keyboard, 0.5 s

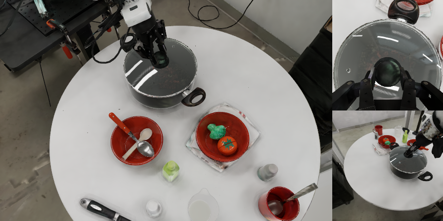R -25 617 514, 33 92 -21, -52 0 -85, 46. Camera 774, -1 89 46, 100 1 0

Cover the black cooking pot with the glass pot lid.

> z27
